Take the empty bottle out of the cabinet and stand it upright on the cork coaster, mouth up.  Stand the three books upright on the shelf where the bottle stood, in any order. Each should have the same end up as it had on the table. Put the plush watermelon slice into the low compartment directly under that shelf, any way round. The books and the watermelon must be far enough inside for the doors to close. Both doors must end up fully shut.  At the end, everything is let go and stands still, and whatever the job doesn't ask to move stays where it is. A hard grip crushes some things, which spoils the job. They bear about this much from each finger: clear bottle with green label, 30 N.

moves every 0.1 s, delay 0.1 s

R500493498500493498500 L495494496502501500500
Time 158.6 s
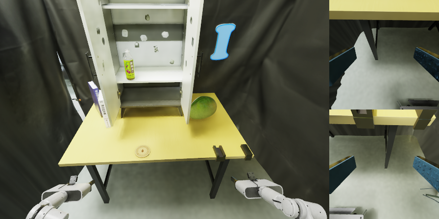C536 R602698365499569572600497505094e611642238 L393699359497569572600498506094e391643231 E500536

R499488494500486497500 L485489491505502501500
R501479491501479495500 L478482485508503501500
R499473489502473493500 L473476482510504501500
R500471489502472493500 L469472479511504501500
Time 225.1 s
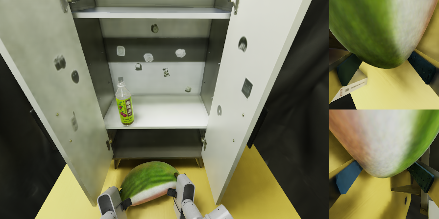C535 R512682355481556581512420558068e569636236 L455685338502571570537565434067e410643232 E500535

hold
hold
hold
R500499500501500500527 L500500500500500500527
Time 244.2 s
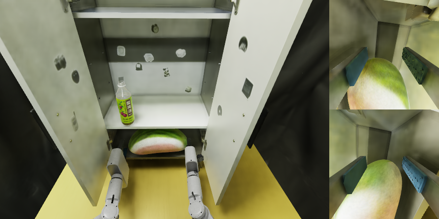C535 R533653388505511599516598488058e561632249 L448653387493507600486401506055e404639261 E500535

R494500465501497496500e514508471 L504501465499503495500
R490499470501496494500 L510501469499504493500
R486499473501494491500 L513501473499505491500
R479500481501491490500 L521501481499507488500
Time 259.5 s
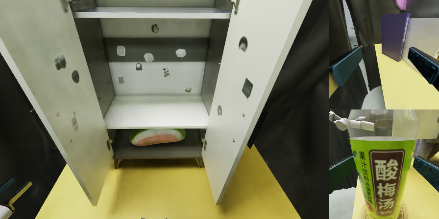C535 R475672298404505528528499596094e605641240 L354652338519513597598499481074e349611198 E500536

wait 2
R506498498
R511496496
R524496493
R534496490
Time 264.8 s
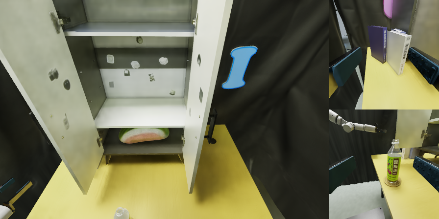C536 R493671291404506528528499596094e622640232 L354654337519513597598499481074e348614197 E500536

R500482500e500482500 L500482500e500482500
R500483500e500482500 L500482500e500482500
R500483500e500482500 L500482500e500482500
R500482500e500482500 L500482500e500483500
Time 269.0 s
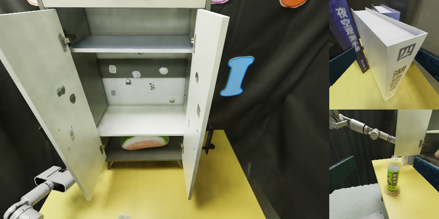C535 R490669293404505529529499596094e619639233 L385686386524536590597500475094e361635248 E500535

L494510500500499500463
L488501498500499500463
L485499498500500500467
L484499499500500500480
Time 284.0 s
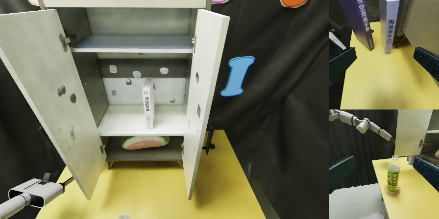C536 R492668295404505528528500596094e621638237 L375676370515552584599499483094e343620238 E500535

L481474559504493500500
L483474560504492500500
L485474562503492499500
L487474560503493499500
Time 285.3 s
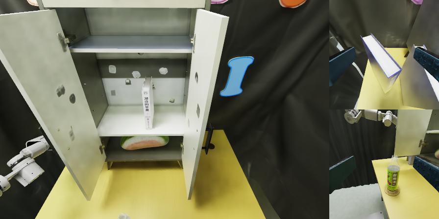C536 R491668295404505528528500596094e621638237 L362658416497545589600499504094e354617277 E500535

L502525520500499499500
L501535520
L502536513
L501533506
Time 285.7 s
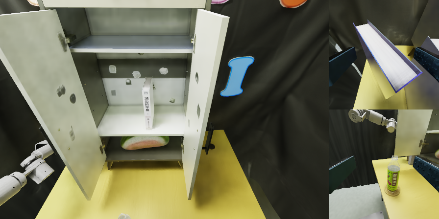C536 R492668295404505528528500596094e621638237 L362671424496546589600499504094e365619285 E500535

L503523503
L504514502
L497507499500500500478
L494501497500500500478
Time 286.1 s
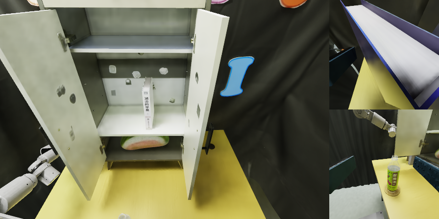C536 R492668295404505528528500596094e621638237 L362680425497546589600499504084e375620289 E500535

L492500496500500500477
L491499496500500500486
L491499497500500500484
L490500497500500500489
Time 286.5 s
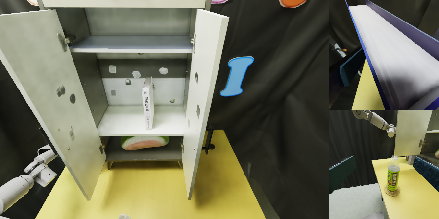C536 R492668295404505528528500596094e621638237 L359679424497545589600499504061e373620288 E500535

L490500498500500500484
L489500499500500500488
L493499500500500500460
L498499500500500500460
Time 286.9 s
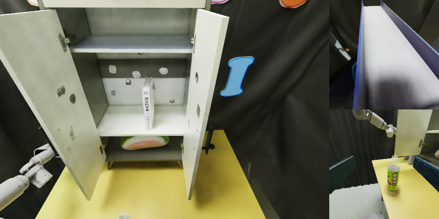C536 R491668295404505528528500596094e621638237 L355679423497545589600499504042e370619288 E500535

L500500500500500500463
L500500500500500500467
L500499500500500500467
L500500500500500500467
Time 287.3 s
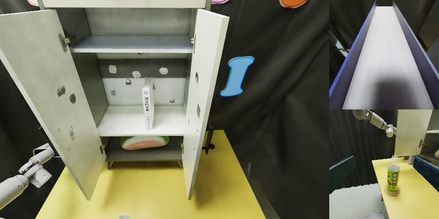C536 R491668295404505528528500596094e621638237 L355679423497545589600499504033e369619288 E500535

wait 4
L500495498
L501490497
L501488489502502500490
L501487482503504500490
L503489464505507500490
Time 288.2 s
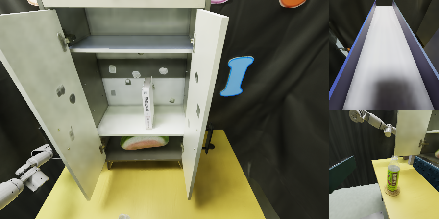C536 R491668295404505528528500596094e621638237 L355676418499544590600500501033e362621278 E500535

L505489449507510500490
L507494438506512500490
L509499431504512500490
L511501432502512500490
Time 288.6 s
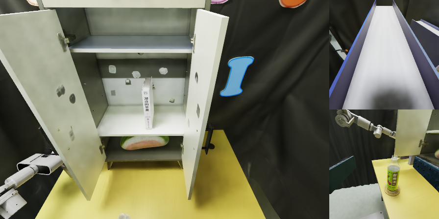C536 R491668295404505528528500596094e621638237 L358673397512536592599499487033e352624257 E500535

L513501431501512500490
L514501431499511500490
L514501432498511501490
L515501432497511501490
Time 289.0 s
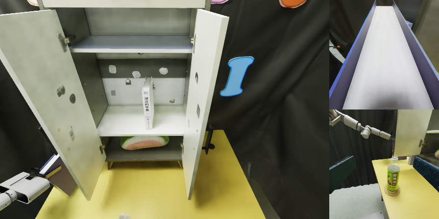C536 R491668295404505528528500596094e621638237 L364672369528535589596499471033e344620232 E500535

L515501432496511501490
L516501432496511502490
L517502432496510502490
L522500435497510502490
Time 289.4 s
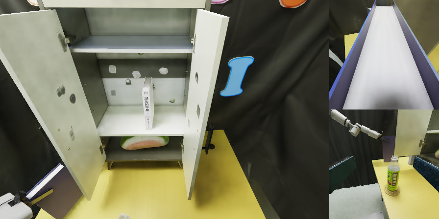C536 R491668295404505528528500596094e621638237 L371672340541540582590499456033e339609213 E500535

L526501435497511501490
L534501443499510500490
L542500451501509500490
L549499470502507498490
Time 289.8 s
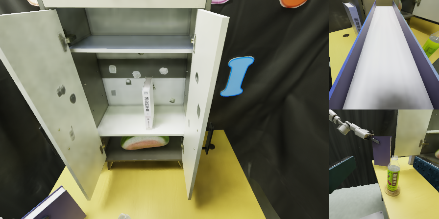C536 R491668295404505528528500596094e621638237 L384673316552543574582499443033e340602199 E500535

L552498487504506496490
L557497508506503495490
L560497523507500494490
L559495534507499495490
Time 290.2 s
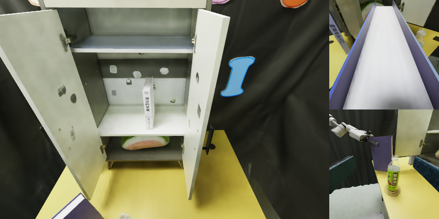C536 R491668295404505528528500596094e621638237 L411673315559534574578499438033e350612198 E500535

L557495538505498496490
L554495542502497498490
L550495544500496500490
L548494546498495502490
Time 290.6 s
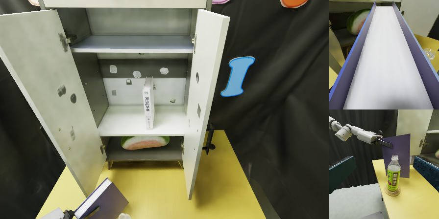C536 R492668295404505528528500596094e621638237 L433672332556530577581499441033e361628211 E500535

L544493549496494503490
L537493549494494505490
L534493545493494505490e510511574
L528487545493493505490e514505576
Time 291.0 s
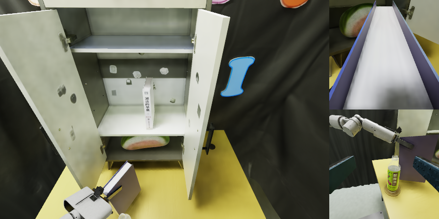C536 R492668295404505528528500596094e621638237 L450671352547541578586498450033e370637236 E500535

L526480546493493506490
L521471542492492505490
L519464536492493505490
L514451533492492504490
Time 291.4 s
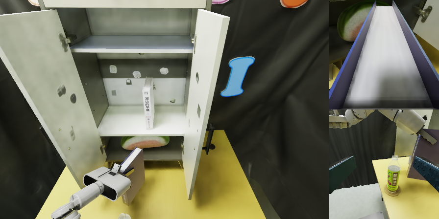C536 R492668295404505528528500596094e621638237 L458664367536554577591499459033e379637262 E500535

L509444528492492503490e550483554
L504435524492492503490e551477551
L500432518493492502490
L496429514495493501490
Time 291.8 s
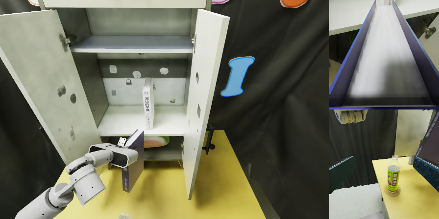C536 R492668295404505528528500596094e621638237 L461641378523565572595500470033e398628286 E500535

L493431511495494501490
L493429512496494501490
L494429514498493501490
L495436518501492500490
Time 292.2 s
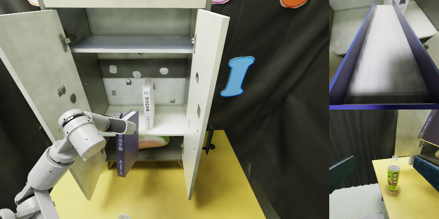C536 R492668295404505528528500596094e621638237 L457608383513571569598501481033e410607307 E500535

L497437523504492499490e506447528
L500456527509493498490e494466518
L501473530513494499490
L504490540516494499490
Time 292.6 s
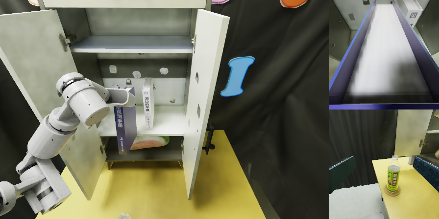C536 R492668295404505528528500596094e621638237 L457590394507562578600499492033e412593315 E500535

L506498551519494499490
L504503555513496500490e492498502
L503504555506498500490e496483508
L501503545
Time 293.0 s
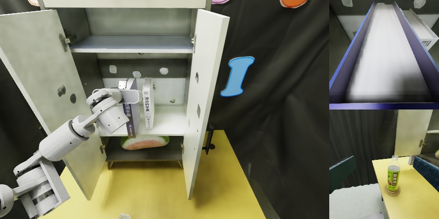C536 R492668295404505528528500596094e621638237 L458592414502548588600500498033e410594315 E500535

L501504533
L501505522
L501506516
L501506510
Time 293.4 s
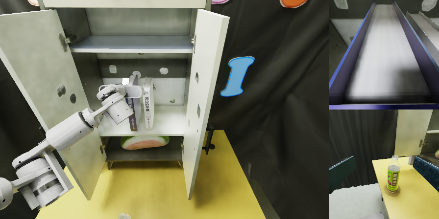C536 R492668295404505528528500596094e621638237 L458595427501547588600500498033e411589317 E500535

L500505506e495496502
L500504503e494496502
L500504502
L500502501
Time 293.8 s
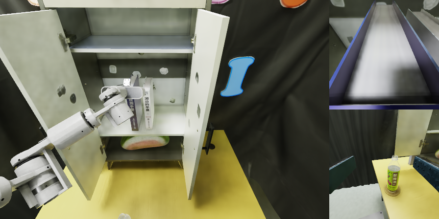C536 R492668295404505528528500596094e621638237 L459597429502546589600500498033e410588317 E500535

hold
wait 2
L500500500500500500533
L500500500500500500533
L500499500500500500528
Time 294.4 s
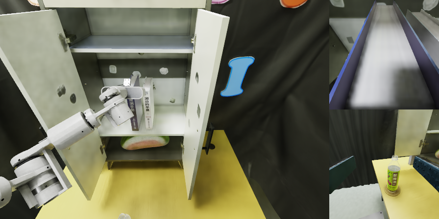C536 R492668295404505528528500596094e621638237 L459596429502545589600499498045e410588317 E500535

L500500500500500500514
hold
hold
hold
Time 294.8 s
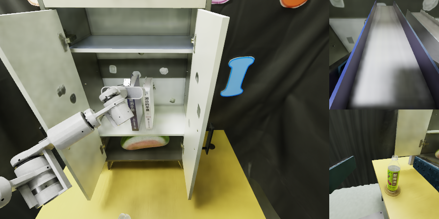C536 R492668295404505528528500596094e621638237 L459596429502545589600499498066e410589317 E500535

hold
L500494490
L499489479
L499483467
L498479458
L498485463500501500500
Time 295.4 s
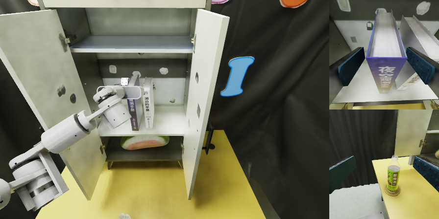C536 R492668295404505528528500596094e621638237 L459589416502545589600498498066e407591316 E500535

L499492470500502500500
L502511475500508500500
L504529478501514501500
L504549481500519501510e464548471
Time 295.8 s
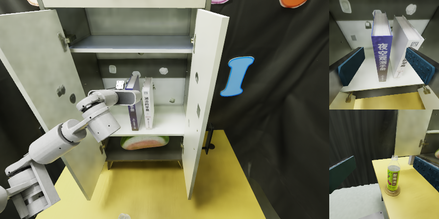C536 R492668295404505528528500596094e621638237 L459590406510544589599499490066e402598313 E500535

L506559484500522500510e459549463
L505564482500522499500
L504562481501520499500
L501559475501517499500
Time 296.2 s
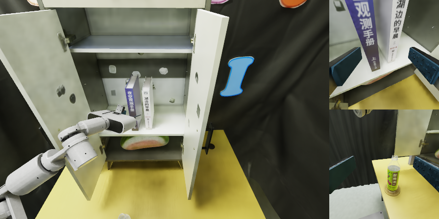C536 R492668295404505528528500596094e621638237 L462614399538543582591500458076e384615299 E500535

L499559468501514499500
L497554461502510498500e475528450
L495552457503508498500e480528444
L495549452503505497500
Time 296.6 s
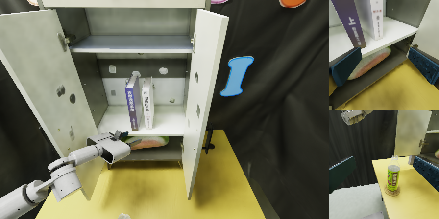C536 R492668295404505528528500596094e621638237 L462638384554539574581499441076e371626279 E500535

L492544449503502497500
L490541446503500497500
L489539446503499497500
L483536446502498498500
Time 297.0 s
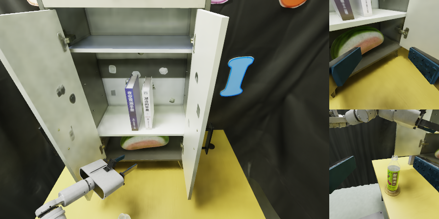C536 R492668295404505528528500596094e621638237 L459656364557532575580499440076e369636250 E500535

L477534447502498498500
L467530451502498498500
L459524457501497499500
L451520462499496500500
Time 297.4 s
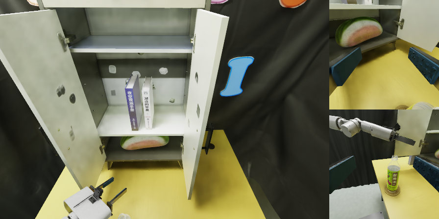C536 R492668295404505528528500596094e621638237 L447668343556527579582499442076e370636220 E500535

L446516468498497501500
L440510476498497502500
L438505482498497502500
L438501492497497501500
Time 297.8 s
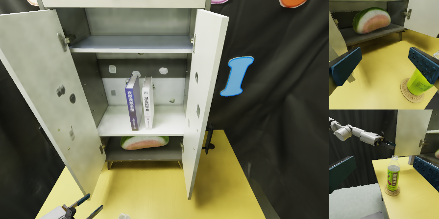C536 R492668295404505528528500596094e621638237 L423674330551530581584500446076e362626205 E500535

L438499500497496502500
L445496516497496502500e477485509
L453494529497496501500
L463489546500496503500
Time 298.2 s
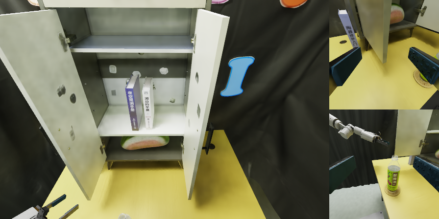C536 R491668295404505528528500596094e621638237 L398674333546535582588498452076e351618206 E500535

L471489555500495501500
L480487561500495500500
L486486564500495501500
L493486564501496501500
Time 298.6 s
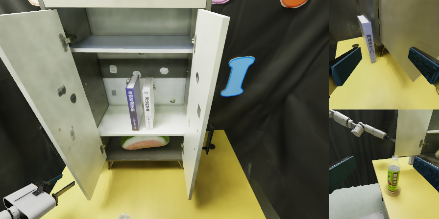C536 R491668295404505528528500596094e621638237 L387669356539536585591499458076e343618224 E500535

L496487564501496500500
L499486564501496500500
L502486563501496500500
L503488550501497499500
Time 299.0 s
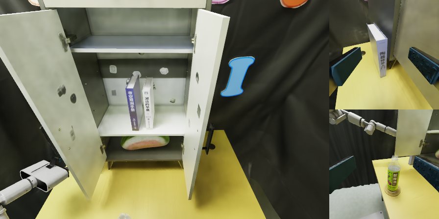C536 R491668295404505528528500596094e621638237 L385665383534536587593500464076e343619247 E500535

L503490537
L502495518
L500498504
hold
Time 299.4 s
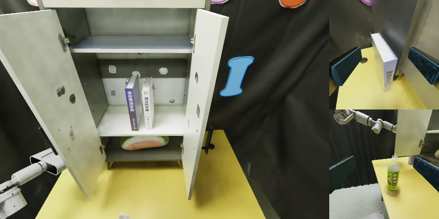C536 R491668295404505528528500596094e621638237 L385661396532535588594500466076e345619260 E500535

hold
hold
L505506508500499500500
L508513517
L509523518
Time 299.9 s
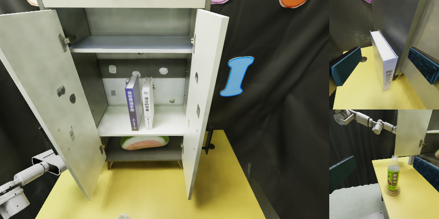C536 R491668295404505528528500596094e621638237 L387665398532536588594499467076e348620261 E500535

L507531516
L506533511
L504529507
L502523503
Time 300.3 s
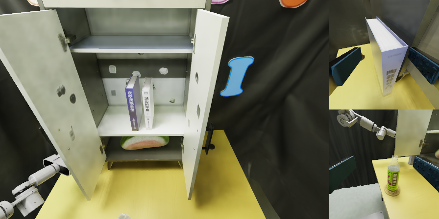C536 R491668295404505528528500596094e621638237 L389678403531536588594499467076e358626268 E500535

L502517502
L498508500500500500467
L495501499500500500467
L488500500500500501474
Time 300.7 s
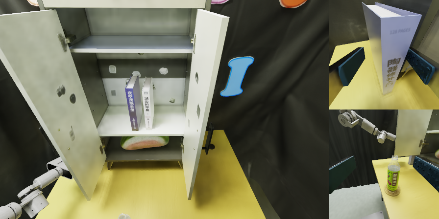C536 R491668295404505528528500596094e621638237 L389684404532536588594499466052e363627270 E500535

L485500502500500500487
L483499504500500500491
L483498505500500500494
L491498504
